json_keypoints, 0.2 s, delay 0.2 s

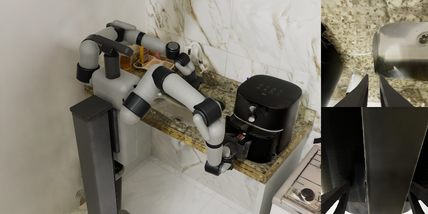R 330 -423 272, 99 0 -10, 0 100 0, 76. L 382 -122 364, 24 -9 -97, 5 100 -8, 14. Camera -898 -983 1337, 63 53 -56, 64 -77 0
{"right": {"points": [211.0, -422.6, 284.6, 330.3, -471.1, 272.6, 330.5, -374.8, 272.2]}, "left": {"points": [353.0, -110.6, 480.4, 382.9, -104.9, 363.0, 381.2, -138.8, 365.9]}}

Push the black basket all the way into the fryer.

{"right": {"points": [231.6, -420.4, 293.4, 351.6, -468.0, 284.5, 351.0, -371.2, 284.3]}, "left": {"points": [353.1, -110.6, 480.3, 383.2, -104.3, 363.0, 381.5, -139.3, 365.9]}}
